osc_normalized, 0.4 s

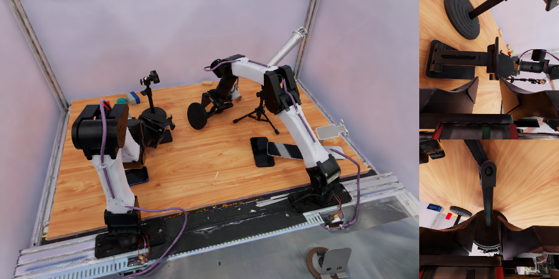R 476 -33 51, 10 35 -93, -90 -36 -24, 45. L 380 162 80, 88 -39 -27, 6 -47 88, 49. Camera -403 163 779, 69 -16 -70, -23 -97 0

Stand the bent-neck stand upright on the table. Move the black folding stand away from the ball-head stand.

[0.001, 0.007, -0.017, 0.000, 0.000, 0.000, -0.04, 0.017, -0.007, -0.009, -0.002, -0.008, 0.002, -0.12]
